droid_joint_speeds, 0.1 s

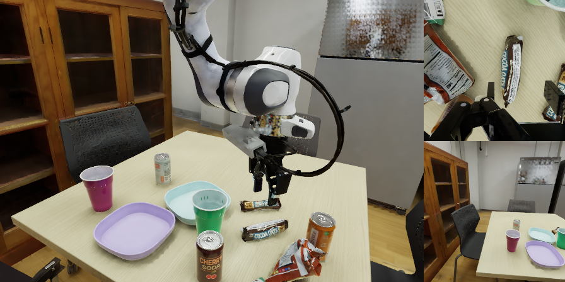R joints -18 28 -8 -116 4 143 15, 538 -257 129, -2 0 -100, 71 71 -1, 60. Camera -14 -329 481, 87 34 -36, 38 -93 2

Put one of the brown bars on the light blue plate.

[-0.03, 0.18, 0.04, 0.05, 0.05, 0.14, -0.04, 0.32]
